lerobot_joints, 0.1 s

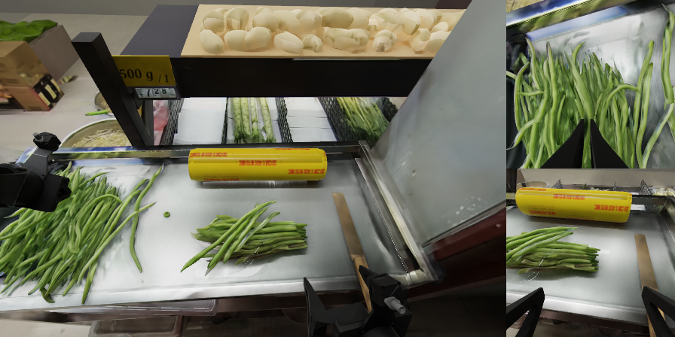R joints -4 21 -17 -113 -31 15 61, 438 -329 128, 87 14 -48, 16 -99 0, 99. L joints 68 -29 -72 69 60 27 -68, 633 215 103, 44 6 -89, -18 -97 -15, 6. Camera 367 -176 523, 61 -5 -79, -4 -100 3
{"right_j1.pos": -4.4, "right_j2.pos": 20.9, "right_j3.pos": -17.1, "right_j4.pos": -112.6, "right_j5.pos": -31.3, "right_j6.pos": 14.8, "right_j7.pos": 61.1, "right_grip.pos": 99, "left_j1.pos": 67.6, "left_j2.pos": -29.2, "left_j3.pos": -72.4, "left_j4.pos": 69.1, "left_j5.pos": 60.4, "left_j6.pos": 26.9, "left_j7.pos": -67.8, "left_grip.pos": 6}

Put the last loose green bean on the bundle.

{"right_j1.pos": -4.4, "right_j2.pos": 20.9, "right_j3.pos": -17.1, "right_j4.pos": -112.6, "right_j5.pos": -31.3, "right_j6.pos": 14.8, "right_j7.pos": 61.1, "right_grip.pos": 100, "left_j1.pos": 67.3, "left_j2.pos": -26.2, "left_j3.pos": -72.9, "left_j4.pos": 70.6, "left_j5.pos": 60.2, "left_j6.pos": 28.1, "left_j7.pos": -68.4, "left_grip.pos": 4}
